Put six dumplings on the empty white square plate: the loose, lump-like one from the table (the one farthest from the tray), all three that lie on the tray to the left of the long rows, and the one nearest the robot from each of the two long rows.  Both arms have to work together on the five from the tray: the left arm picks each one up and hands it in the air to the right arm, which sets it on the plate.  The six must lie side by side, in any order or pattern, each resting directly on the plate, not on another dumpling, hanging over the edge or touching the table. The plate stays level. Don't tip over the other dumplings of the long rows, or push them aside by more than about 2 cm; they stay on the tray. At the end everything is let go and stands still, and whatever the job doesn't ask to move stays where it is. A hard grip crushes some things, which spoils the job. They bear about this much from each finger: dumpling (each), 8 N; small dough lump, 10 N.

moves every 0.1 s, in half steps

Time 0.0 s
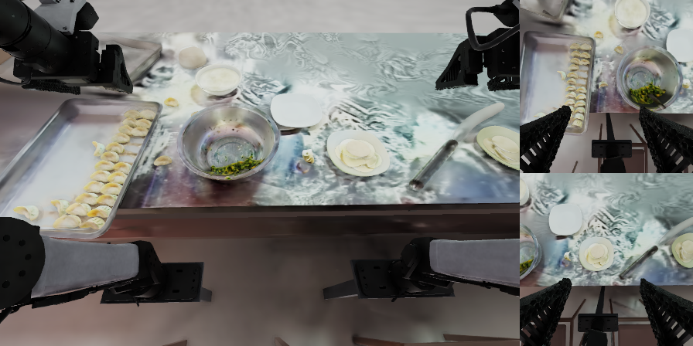C557 R593556339502587550600499498094 L430559337502589545600497502094

R479522500502498499460 L482510491497494499500
R457542500504498500460 L465522480495488498500
R441556499506496499479 L452530473494484497500
R442548501513500500500 L450530470495484498500
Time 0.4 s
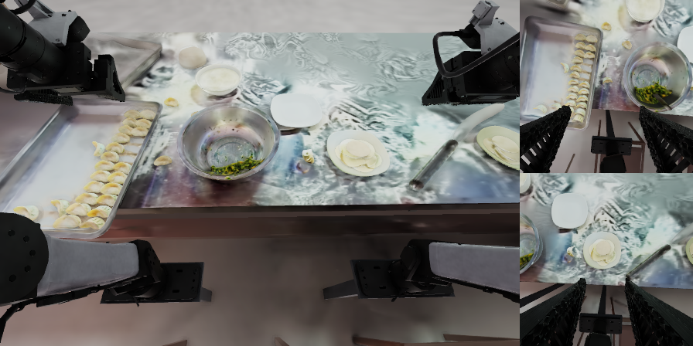C557 R585565338498588548600500504055 L424564334499592540599496510094

R447540507518504500500 L453522471499486498500
R449540511518506500500 L457516470502486499500
R448542514518506500500 L457516470502486499500
R448544514518506500500 L459516470501488497500
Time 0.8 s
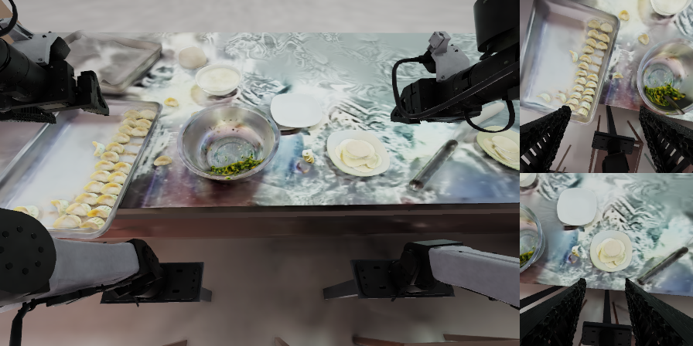C557 R574575337497586550600499507055 L415569329495593535598497522094

R450542513518506500500 L460518471501488497500
R449542515518506500500 L458518472501488497500
R449542515519508501500 L461520473501488497500
R449542515519508501500 L459520474501488497500
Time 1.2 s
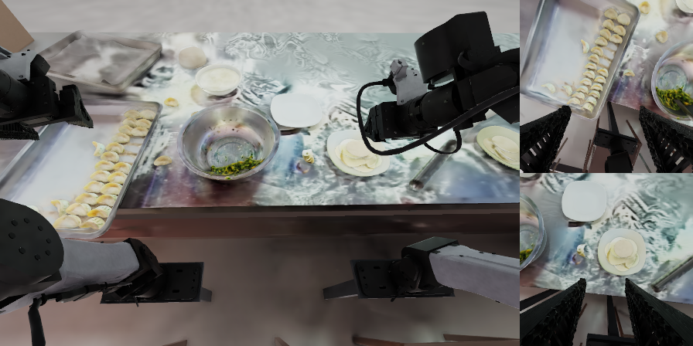C557 R564585337497585552600498510055 L406573324493595531595497532094

R449540515519508501500 L459522474499488498500
R448538516520508503500 L457524475499488498500
R448540516520506503500 L458526477498488496500
R448546518517506502500 L456530476495488496500
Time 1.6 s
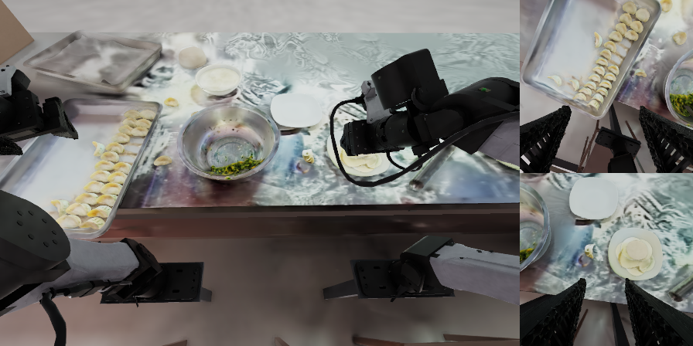C557 R555594337495582557599498512055 L399577319490595529591497541094

R446552522515506503500 L452534478495488496500
R447554523514506501500 L452536478495488496500
R451558528514508501500 L451538476495486496500
R456558537515508503500 L451536476494486497500
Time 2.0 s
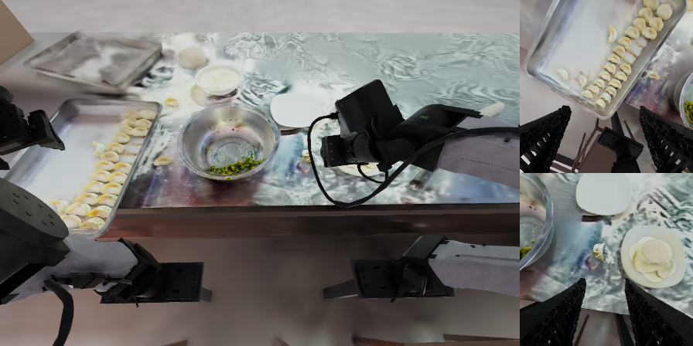C557 R546605338495581558599497513055 L391582315489596525587497550094

R462554540514508504500 L454534477494486497500
R473536535514506504500 L467526484494492497500
R479526534514504504500 L471524484495492498500
R485522533511504503500 L476522484495494498500
